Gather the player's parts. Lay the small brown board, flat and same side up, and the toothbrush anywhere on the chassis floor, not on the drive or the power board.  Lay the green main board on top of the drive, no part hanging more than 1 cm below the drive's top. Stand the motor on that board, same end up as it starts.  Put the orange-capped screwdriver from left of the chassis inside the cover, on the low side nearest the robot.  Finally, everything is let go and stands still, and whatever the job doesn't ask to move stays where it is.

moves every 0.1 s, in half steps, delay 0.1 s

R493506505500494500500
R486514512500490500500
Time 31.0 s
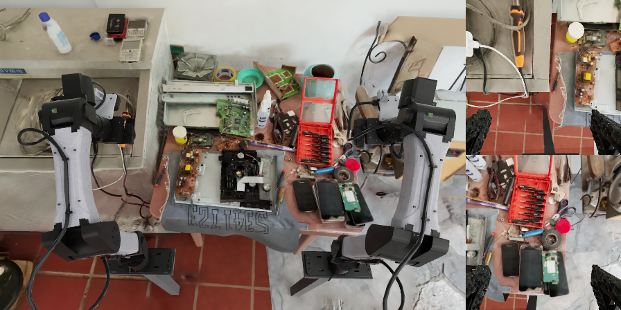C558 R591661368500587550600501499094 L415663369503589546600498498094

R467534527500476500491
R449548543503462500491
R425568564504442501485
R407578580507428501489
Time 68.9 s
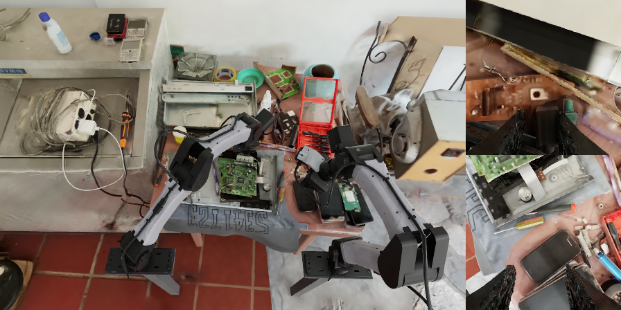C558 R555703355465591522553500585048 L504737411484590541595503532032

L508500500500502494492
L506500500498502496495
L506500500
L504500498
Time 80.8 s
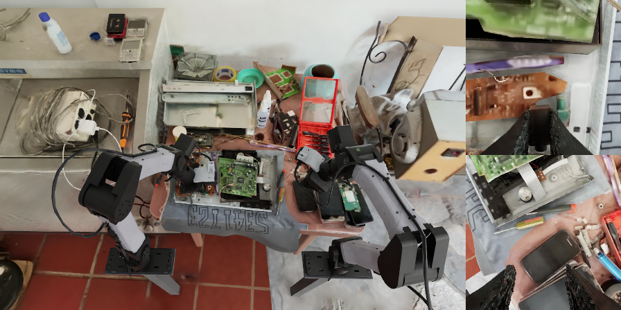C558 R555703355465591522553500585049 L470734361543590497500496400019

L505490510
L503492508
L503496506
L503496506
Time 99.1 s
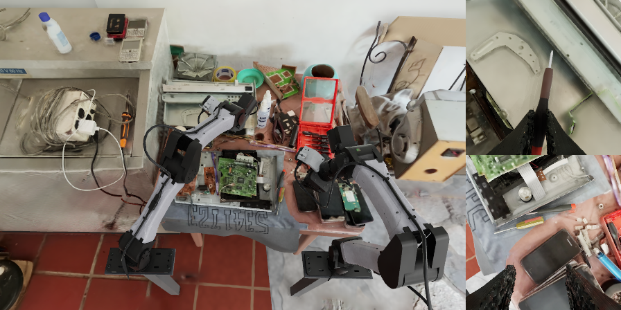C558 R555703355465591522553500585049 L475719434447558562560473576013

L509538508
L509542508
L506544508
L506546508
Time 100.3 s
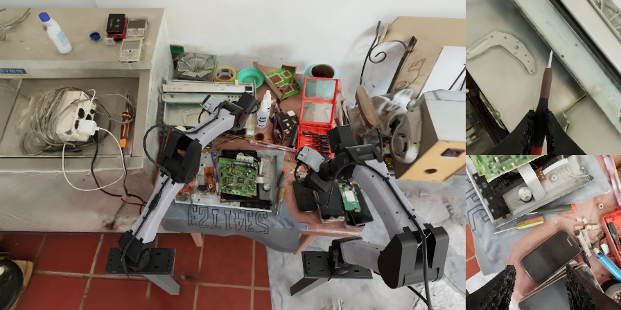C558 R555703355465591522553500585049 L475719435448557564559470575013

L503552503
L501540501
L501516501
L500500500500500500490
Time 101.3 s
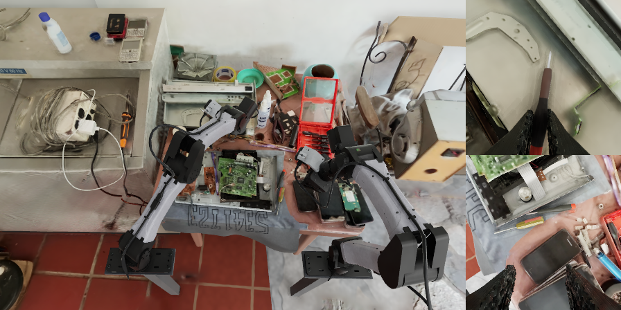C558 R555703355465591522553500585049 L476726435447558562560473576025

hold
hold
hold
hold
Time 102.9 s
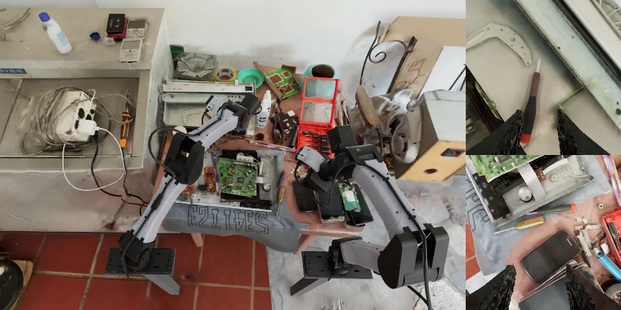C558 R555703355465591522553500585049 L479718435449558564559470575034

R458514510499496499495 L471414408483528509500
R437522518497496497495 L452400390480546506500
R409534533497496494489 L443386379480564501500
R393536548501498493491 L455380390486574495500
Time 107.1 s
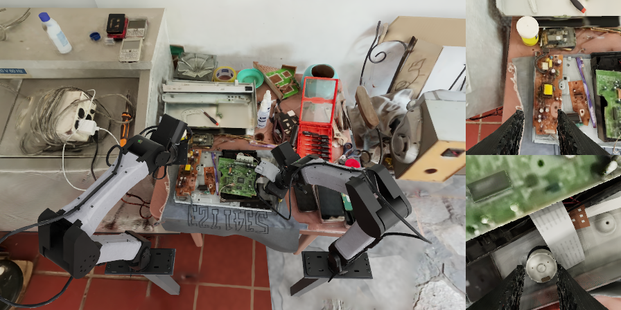C558 R529734362468593516547501588033 L451691373503583556600501494034

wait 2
R500500500500500500477
R500500500500500500477
R498500496499500501487
R498500496499500501487
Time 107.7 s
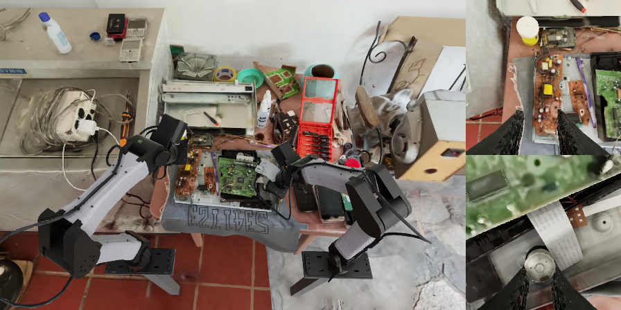C558 R529734362468593517548500588023 L451691373503583556600501494034

R498500496497500500488
R498500496
R498500496
R498500496
R498500496
R498500496
R498500496
R498500496
R498500496
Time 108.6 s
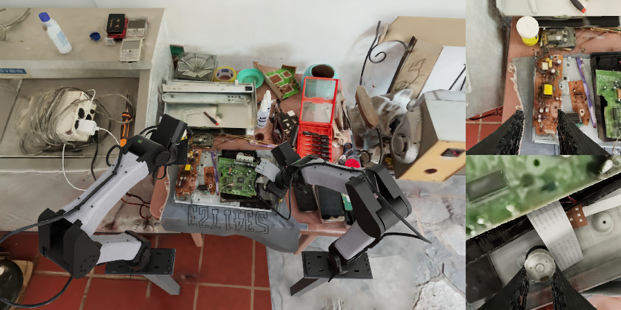C558 R529734362468593517548500588023 L451691373503583556600501494034

R498500496
hold
R500490497
R503478497
R503450500
R507422501
R507394507
R508376512507498504490
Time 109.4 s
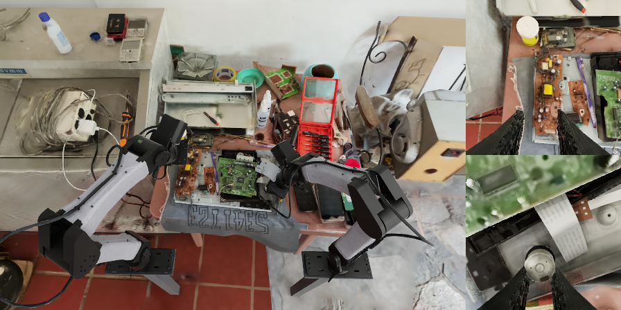C558 R530731360470594513548503588023 L451691373503583556600501494034

R505376513507498504490
R506382508
R473406505499498501490
R439424507496496504490
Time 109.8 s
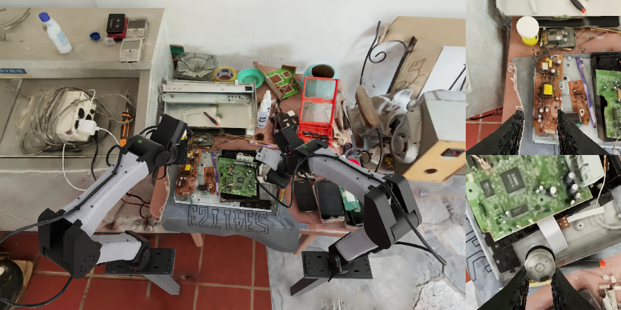C558 R528713363468593515548503588023 L451691373503583556600501494034

R404452507490496507490
R384482507485498508490
R405512508487504505490
R428528510493506505490
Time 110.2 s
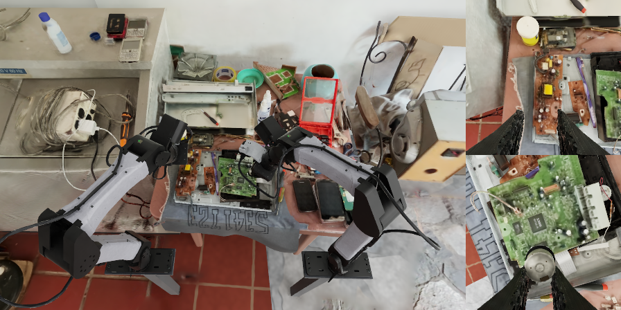C558 R512709363465593509543508590023 L451691373503583556600501494034

R461526513499508504490
R474518522505506507490
R481504526509506508490
R485500525509504508490
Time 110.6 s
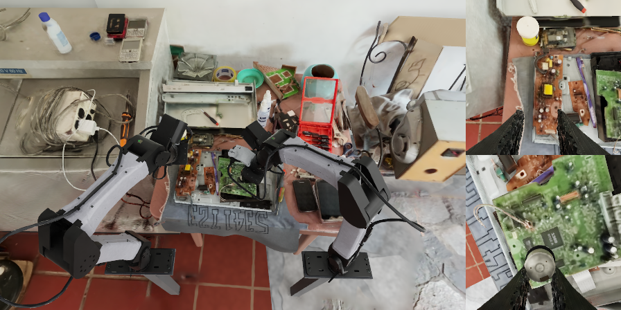C558 R507715362466594504545512589023 L451691373503583556600501494034

R489500520507502507490
R492500517506502505490
R494500516506500505490
R495500514506500505490
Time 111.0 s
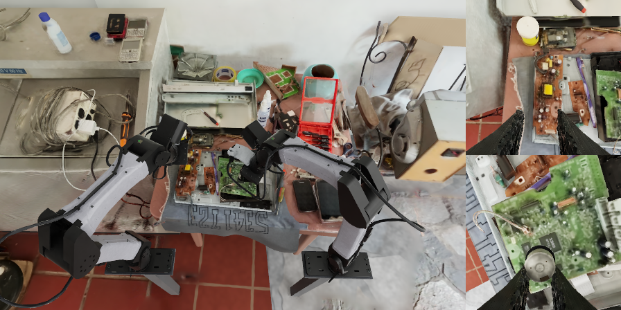C558 R506714363465593506545512588023 L451691373503583556600501494034

R496500513504500504490
R498498511
R498498509
R499498504
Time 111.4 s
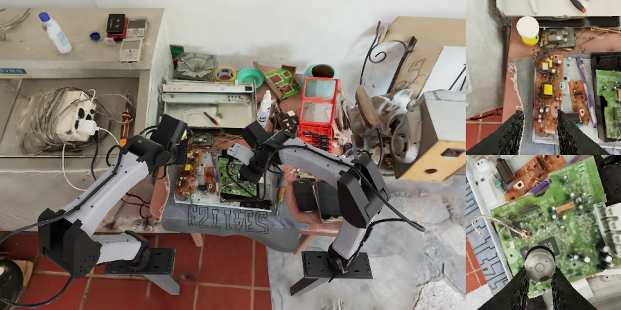C558 R505715364463593507545511588023 L451691373503583556600501494034

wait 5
R502504504501502499490
R502508507
R502512510
R503516508501502501490
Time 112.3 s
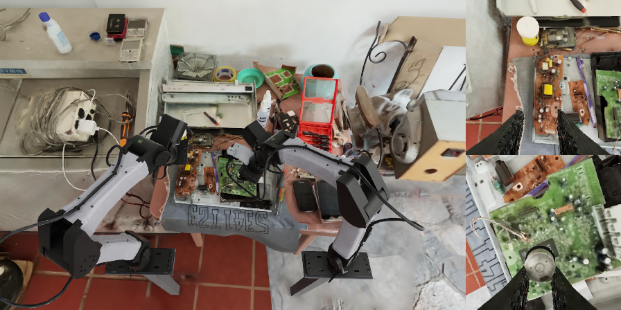C558 R505715364463593508545511588023 L451691373503583556600501494034

R502518507
R503518503
R500518500
R500520500
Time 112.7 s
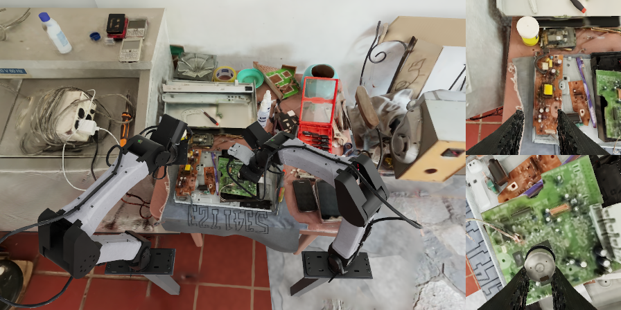C558 R505717365463592509546511588023 L451691373503583556600501494034

R500520500
R501520499
R501518499
R501518499
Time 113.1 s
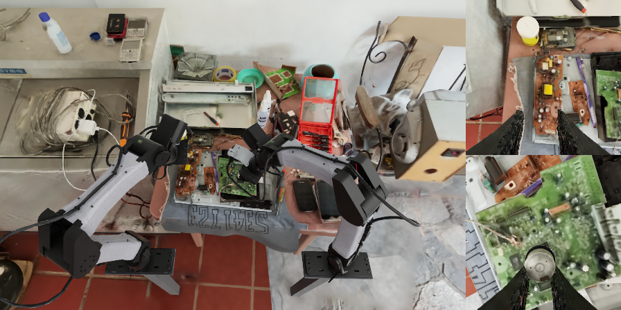C558 R505719365462592509546511588023 L451691373503583556600501494034

R501516499
R501514499
R501512499
R503512497
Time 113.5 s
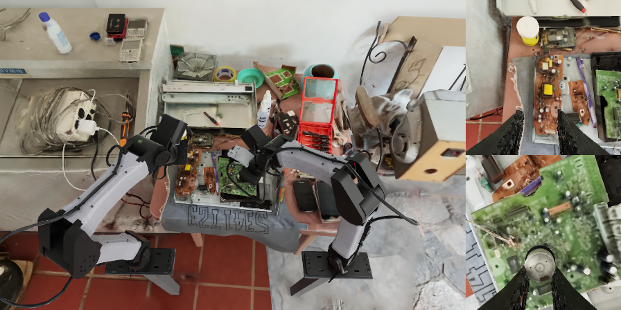C558 R505721366462592509546510588023 L451691373503583556600501494034

R503512497
R503512497
R503510497
R503510497
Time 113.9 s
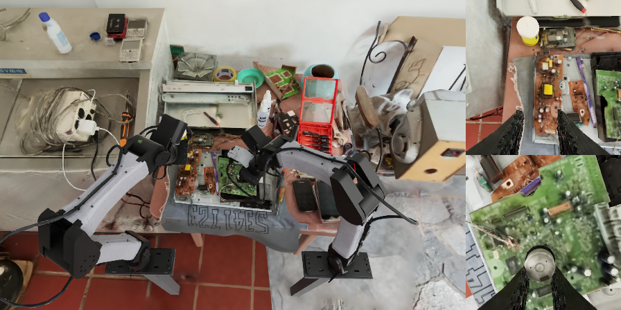C558 R505721366462592509546510588023 L451691373503583556600501494034

R504508496
R504508496
R503506497
hold
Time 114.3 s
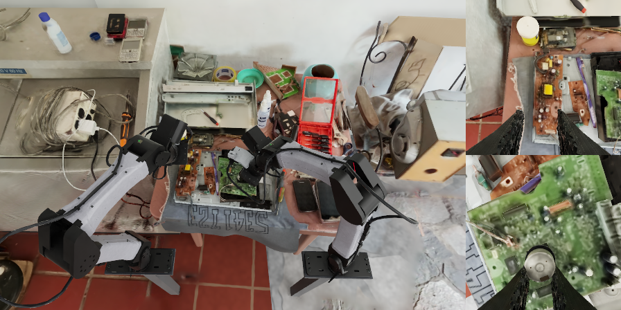C558 R505722365462592509546511588023 L451691373503583556600501494034

hold
hold
R501500501500500500520
R501498501500500500520
R501498501501500499518
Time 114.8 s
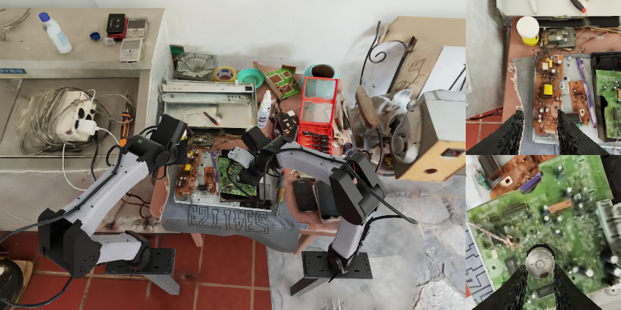C558 R505722365462592509546511588041 L451691373502583556600501494034

hold
R501494499
R501492499
R504468498
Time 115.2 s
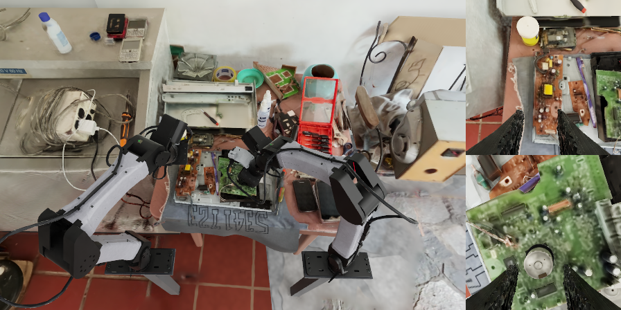C558 R505722366462592509546511588045 L451691373502583556600501494034

R508444497
R517418494
R522394493
R552388480507500498500
R577390467513500495500
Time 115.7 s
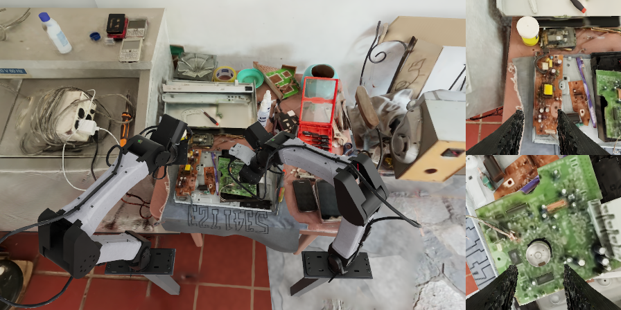C558 R507716366463592509546510588045 L451691373502583556600501494034

R596408458514500491500
R606434451512500487500
R592464457508500483500
R574480465505500483500
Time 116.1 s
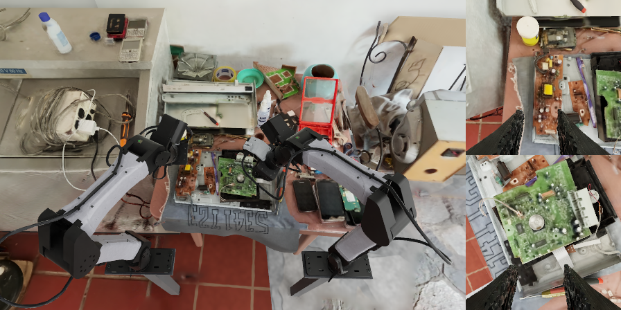C558 R519702361462591516547504588045 L451691373502583556600501494034

R549488477502498486500
R536490482501500487500
R528490485501500490500
R524488486502502491500
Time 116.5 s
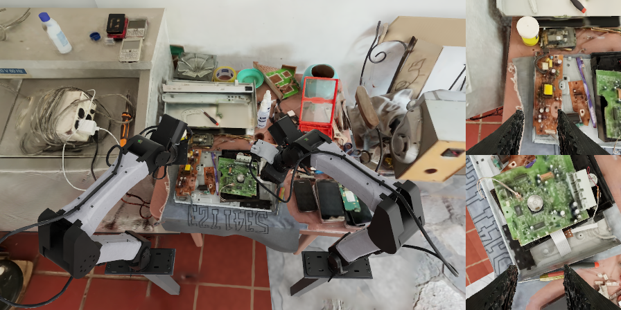C558 R522702360464592516546503589045 L451691373502583556600501494034

R522488488501502493500
R522488488501502493500
R519488488503502494500
R514490494
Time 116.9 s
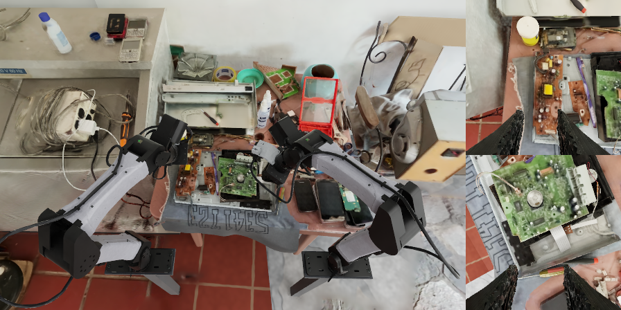C558 R524701359466593516546502589045 L451691373502583556600501494034

R508496497
hold
hold
hold
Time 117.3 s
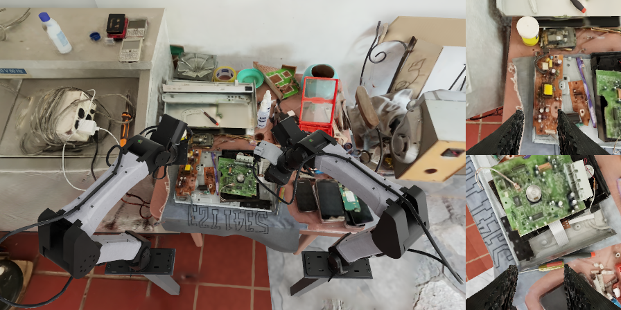C558 R525700358468593517547500588045 L451691373502583556600501494034

hold
hold
hold
hold
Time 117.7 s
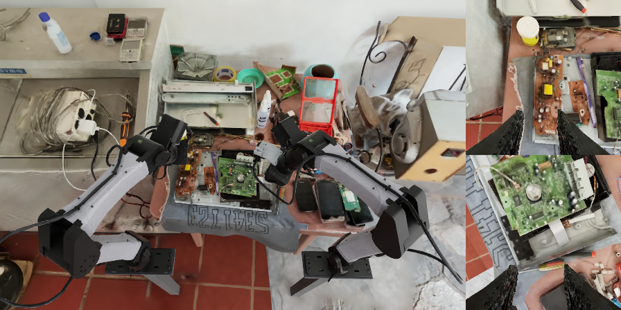C558 R526700358468593517547500588045 L451691373502583556600501494034

hold
hold
hold
hold
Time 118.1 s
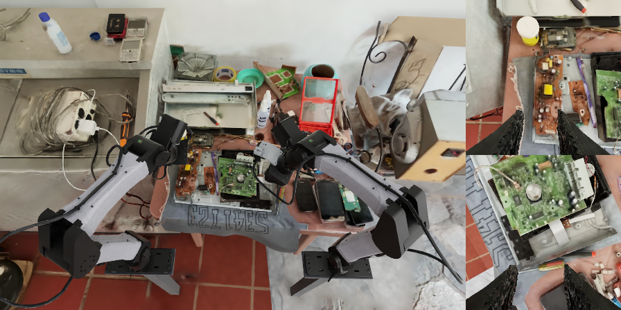C558 R526700358468593517547500588045 L451691373502583556600501494034

hold
hold
hold
hold
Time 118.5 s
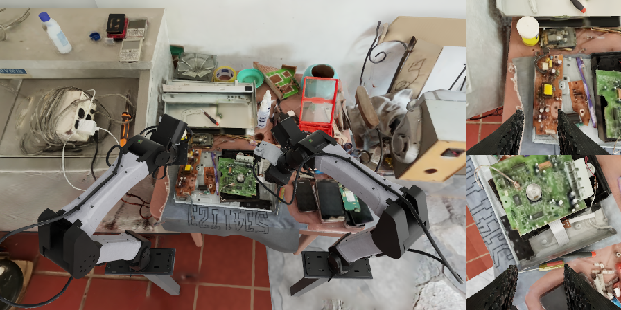C558 R526700358468593517547500588045 L451691373502583556600501494034

done
